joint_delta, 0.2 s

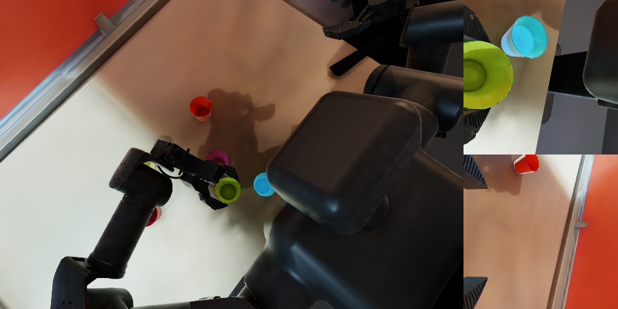R joints 26 -21 -75 -153 0 73 96, 267 -445 272, 74 33 -59, 41 -91 1, 108. L joints -67 49 -89 -118 16 -7 -89, 163 87 101, -63 -15 -76, -24 97 1, 75. Camera 138 111 824, 13 -16 -98, -77 -63 0

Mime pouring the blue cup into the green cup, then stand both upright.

L494511505496505494495482
